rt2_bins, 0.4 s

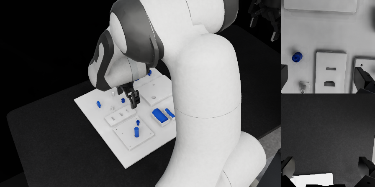R 331 -256 307, 0 1 -100, -100 0 0, 85. L 502 186 61, 2 -4 -100, -100 -10 -1, 85. Camera -178 507 884, 60 -34 -73, -51 -86 -2

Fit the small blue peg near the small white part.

0 128 128 128 128 128 128 0 144 127 120 129 129 128 1
